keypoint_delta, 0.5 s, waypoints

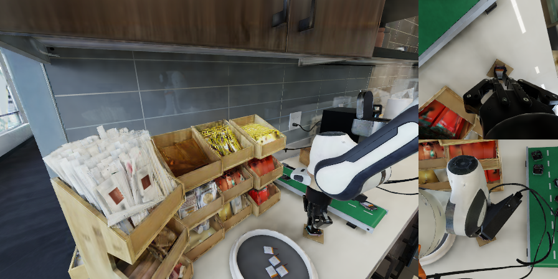R 346 496 467, 0 100 0, -5 0 -100, 21. Camera 528, -1 32 95, 100 4 0

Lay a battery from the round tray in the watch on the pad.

R498502498499500479501500521
